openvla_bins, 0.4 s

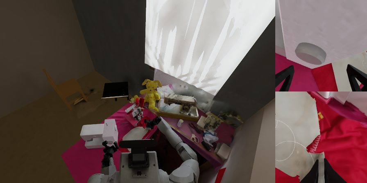R 114 428 1399, -57 52 64, 13 -71 70, 9. L -249 524 1127, -4 -17 99, 85 -52 -6, 90. Camera 1321, -2 -70 -71

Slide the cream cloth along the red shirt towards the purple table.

125 124 122 128 127 128 0 128 128 128 128 128 128 253
